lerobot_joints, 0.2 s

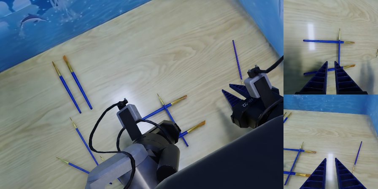R joints 43 -31 3 -138 -19 29 -84, 267 -279 111, 81 12 -57, 14 -99 -1, 23. L joints -39 22 -70 -113 13 75 -6, 270 -90 55, 39 -38 -84, 3 -91 42, 18. Camera 149 30 874, 26 -14 -95, -48 -88 0
{"right_j1.pos": 43.0, "right_j2.pos": -31.4, "right_j3.pos": 3.2, "right_j4.pos": -138.3, "right_j5.pos": -19.1, "right_j6.pos": 28.5, "right_j7.pos": -83.7, "right_grip.pos": 22, "left_j1.pos": -39.3, "left_j2.pos": 22.0, "left_j3.pos": -70.0, "left_j4.pos": -113.2, "left_j5.pos": 13.1, "left_j6.pos": 75.2, "left_j7.pos": -6.1, "left_grip.pos": 17}

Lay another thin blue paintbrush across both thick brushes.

{"right_j1.pos": 43.0, "right_j2.pos": -31.4, "right_j3.pos": 3.2, "right_j4.pos": -138.3, "right_j5.pos": -19.1, "right_j6.pos": 28.5, "right_j7.pos": -83.7, "right_grip.pos": 21, "left_j1.pos": -39.0, "left_j2.pos": 24.7, "left_j3.pos": -69.5, "left_j4.pos": -117.8, "left_j5.pos": 15.8, "left_j6.pos": 81.5, "left_j7.pos": -6.4, "left_grip.pos": 18}
